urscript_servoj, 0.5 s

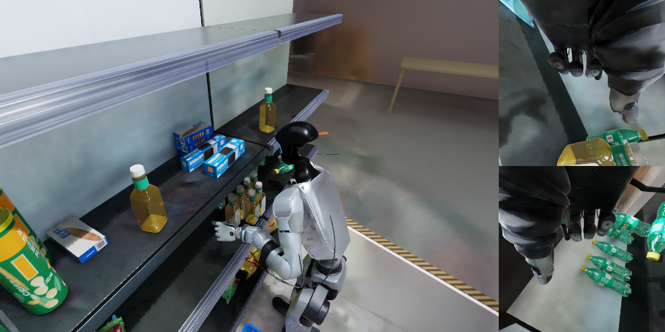R joints -56 -5 -77 -37 -38 7 53, 272 -299 275, 88 46 -8, -47 86 -20, 62, tips -12 -55 142, -11 -144 140, 8 -81 91, 20 -85 88, 33 -89 77. L joints -5 20 -12 -34 -3 20 32, 250 165 191, 49 -71 -50, 77 62 -12, 62, tips -44 77 112, -36 161 108, -15 99 72, 1 101 74, 16 98 65. Camera -249 661 953, 49 -66 -57, -80 -60 0
servoj([-0.9805, -0.0947, -1.3389, -0.6425, -0.6697, 0.1255, 0.9268]) # right
rq_move(11) # right
set_thumb([-0.012, -0.055, 0.142]) # right
set_index([-0.011, -0.144, 0.140]) # right
set_middle([0.008, -0.081, 0.091]) # right
set_ring([0.020, -0.085, 0.088]) # right
set_little([0.033, -0.089, 0.077]) # right
servoj([-0.0857, 0.3463, -0.2013, -0.5967, -0.0478, 0.3423, 0.5658]) # left
rq_move(13) # left
set_thumb([-0.044, 0.077, 0.112]) # left
set_index([-0.036, 0.161, 0.108]) # left
set_middle([-0.015, 0.099, 0.072]) # left
set_ring([0.001, 0.101, 0.074]) # left
set_little([0.016, 0.098, 0.065]) # left

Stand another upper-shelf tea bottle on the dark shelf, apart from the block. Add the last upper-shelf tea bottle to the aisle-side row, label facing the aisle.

servoj([-1.0410, -0.2909, -1.4207, -0.7690, -0.7151, 0.3449, 1.0419]) # right
rq_move(0) # right
set_thumb([-0.012, -0.056, 0.143]) # right
set_index([-0.011, -0.143, 0.140]) # right
servoj([0.1232, 0.4151, -0.0063, -0.6455, -0.1745, 0.1777, 0.4836]) # left
rq_move(0) # left
